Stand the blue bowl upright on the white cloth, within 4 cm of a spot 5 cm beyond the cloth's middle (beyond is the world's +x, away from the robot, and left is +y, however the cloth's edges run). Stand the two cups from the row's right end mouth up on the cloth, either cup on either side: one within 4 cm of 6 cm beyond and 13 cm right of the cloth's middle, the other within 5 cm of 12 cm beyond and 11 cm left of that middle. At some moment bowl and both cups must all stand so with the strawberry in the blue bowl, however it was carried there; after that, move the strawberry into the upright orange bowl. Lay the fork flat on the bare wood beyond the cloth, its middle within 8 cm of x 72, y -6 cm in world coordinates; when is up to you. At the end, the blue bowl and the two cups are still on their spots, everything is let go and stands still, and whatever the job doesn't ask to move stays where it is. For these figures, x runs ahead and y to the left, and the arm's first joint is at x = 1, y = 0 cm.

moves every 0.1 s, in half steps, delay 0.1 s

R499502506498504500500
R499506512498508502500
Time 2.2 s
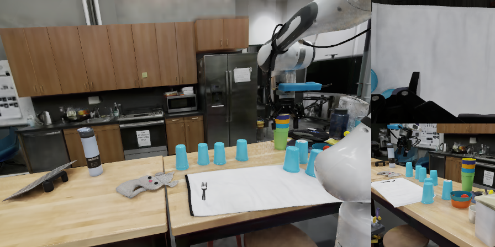C514 R594561421496597476400495496088e595467321

R497512528494520505500
R495518547493530509500
R493522571489542511500
R495528589487550511500
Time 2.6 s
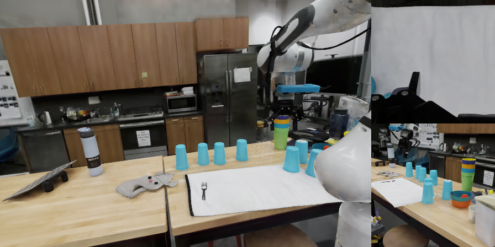C514 R593563423492596474400493504088e595467325

R496530599485554512500
R496532603483556512500
R494532603483556514500
R494532603483556514500
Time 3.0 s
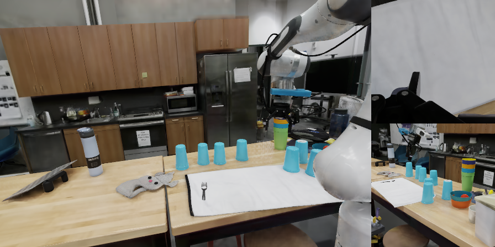C514 R591567434479594472405487530088e594468339

R494530601481556514500
R496528599481556512500
R496526597481556512500
R494524595479556514500
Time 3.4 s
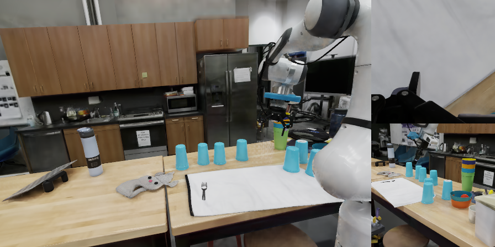C514 R590573447465590473418484555088e593471354

R494524595479554514500
R495524593479554514500
R495524593479554514500
R495524591479554514500
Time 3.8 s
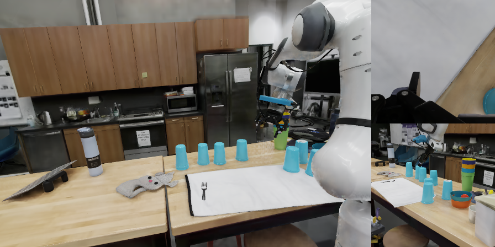C514 R589578458453586478435484574088e593475364

R495524593479554514500
R495524593479554514500
R496526595480554516500
R496526597481554514500
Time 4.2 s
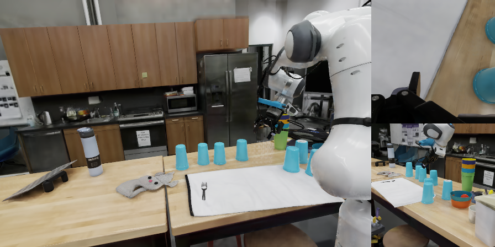C514 R587583471441579486461488591088e594482375

R497526593483552514500
R499524587485546512500
R499520574487540509500
R502512556490528505500
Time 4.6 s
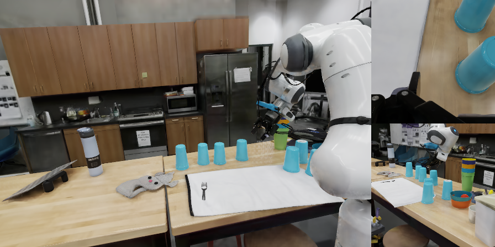C514 R586587481433574495484493599088e595487381

R501508550492524505500
R501504546494522505500
R500504544494522505500
R502506542494520505500
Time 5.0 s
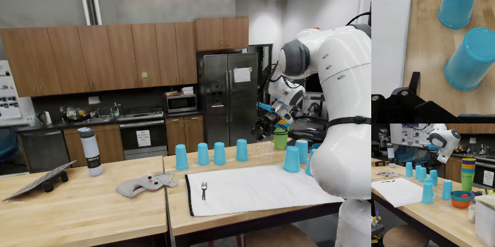C514 R586589486431573499495496600088e596490384

R502506540494520505500
R501504534496516504500
R501504534496516504500
R501504534496516504500
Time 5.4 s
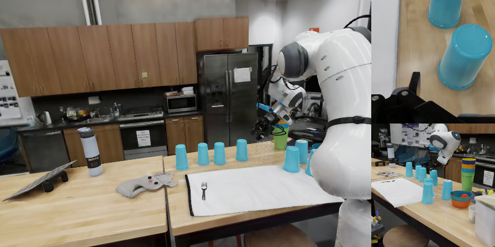C514 R585590489430572502502498600088e596491385

R501502532496514502500
R501500528496510502500
R500498524498508502500
R500496522498506502500
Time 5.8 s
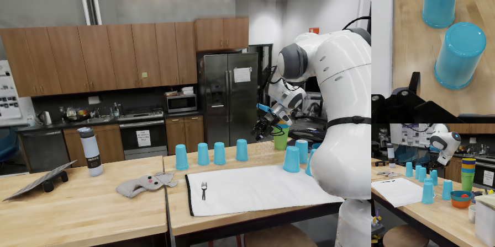C514 R585591491430571504505499600088e596492386

R500496520498506502500
R500496518498506502500
R502498516
R501500510
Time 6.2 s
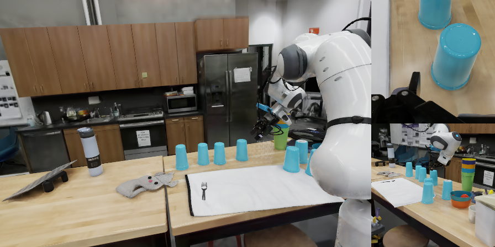C514 R585591493430571505507500600088e596492387

R501500506
hold
hold
hold
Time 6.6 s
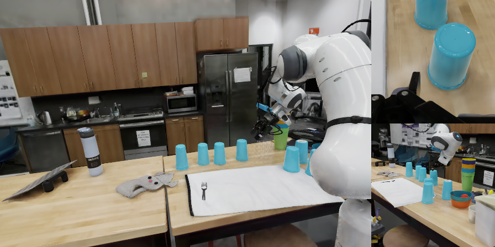C514 R586591494429571506508500600088e596493387

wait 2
R494506497
R486514497
R468534497
R451552497
R439566496
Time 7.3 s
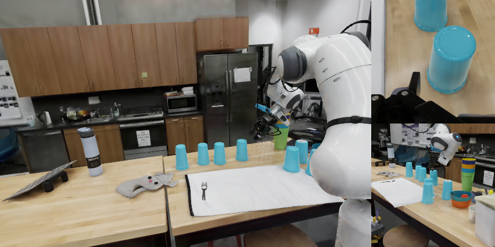C514 R583592494429570506508501600088e596494388

R431576495
R437570492
R445564492
R459548492
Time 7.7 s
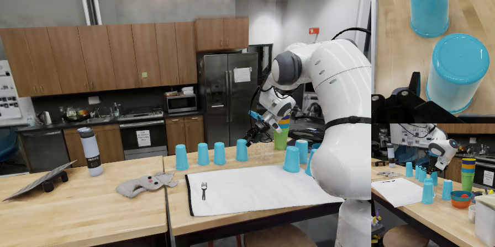C514 R573602495429570505509502600088e593497391

R471536491
R483524490506498497500
R491516489506498497500
R495510488506496497460
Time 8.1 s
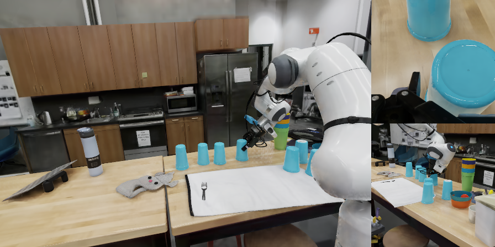C514 R568607496429570505509502600088e591499393

R499508488504496498460
R499506488504496498460
R499506488504498498460
R499506488504498498460
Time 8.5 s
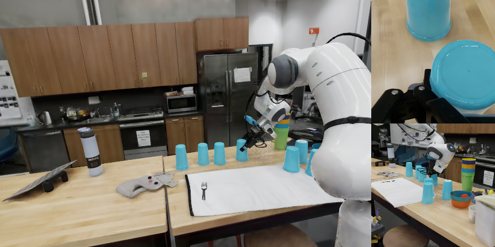C514 R568607496429570506509502600062e591499393

R499506488504498498460
R499506488502498498460
R499506488502498498460
R501506490
